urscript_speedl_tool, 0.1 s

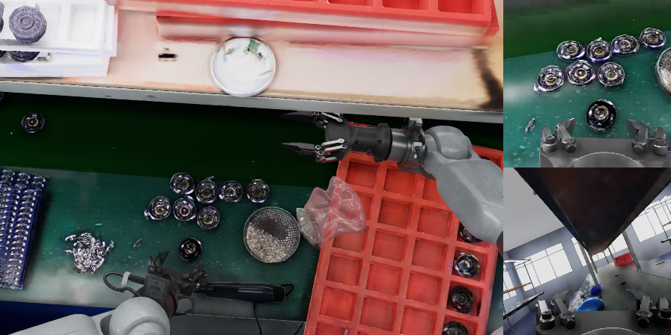R 63 1093 396, -99 -13 8, 2 37 93, 71. L -139 1281 186, 14 82 55, 96 1 -26, 71. Camera 1324, 0 96 28, 100 0 0

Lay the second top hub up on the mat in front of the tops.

speedl(in_tool([0.000, 0.000, 0.000, 0.00, 0.00, 0.00]), a=5) # right
rq_move(50) # right
speedl(in_tool([0.004, -0.006, -0.158, 0.00, 0.00, 0.00]), a=5) # left
rq_move(51) # left
